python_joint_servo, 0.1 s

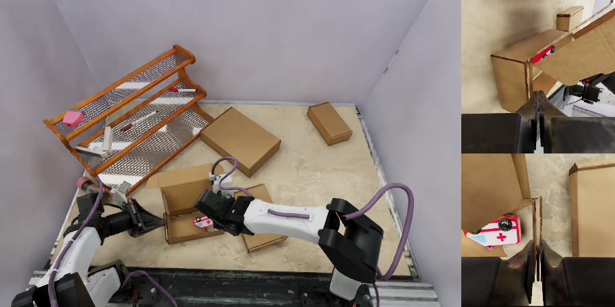R joints 64 103 66 -27 25 45, 214 29 46, 54 18 -82, 24 -97 -5, 8. L joints 23 58 17 -25 60 -18, 185 218 75, 51 -73 -46, 13 -46 88, 0. Camera -89 -3 856, 56 1 -83, 3 -100 0
right.servo_j([1.121, 1.796, 1.149, -0.466, 0.429, 0.788])
right.gripper.move(0.008)
left.servo_j([0.404, 1.007, 0.304, -0.440, 1.052, -0.312])
left.gripper.move(0.000)

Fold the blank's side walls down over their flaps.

right.servo_j([1.123, 1.813, 1.176, -0.499, 0.446, 0.804])
right.gripper.move(0.000)
left.servo_j([0.394, 0.998, 0.306, -0.430, 1.030, -0.315])
